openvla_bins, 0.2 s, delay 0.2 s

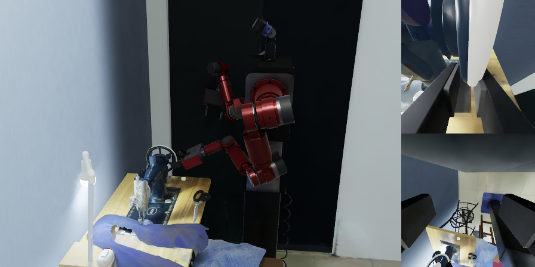R 72 -105 2381, -22 90 38, 97 24 -1, 78. L -120 145 1961, -87 40 27, 13 -34 93, 16. Camera 932, 0 -94 -34

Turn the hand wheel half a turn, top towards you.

128 128 128 128 128 128 255 130 127 127 126 131 120 49
